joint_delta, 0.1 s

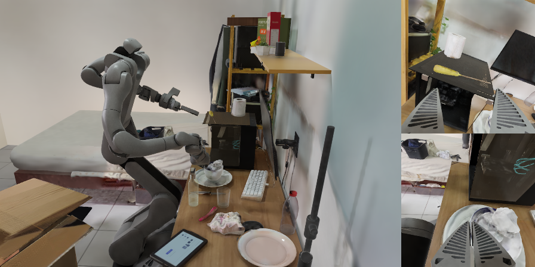R joints -69 -42 -33 -114 -5 -22 54, 369 32 86, 10 71 -70, 99 -1 13, 5. L joints 158 -18 -7 -165 -19 13 -16, 300 261 327, 93 1 -37, 14 -93 33, 119. Camera 522 -1544 862, -10 93 -34, 99 11 0

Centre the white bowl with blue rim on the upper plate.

R537490489540507563544495
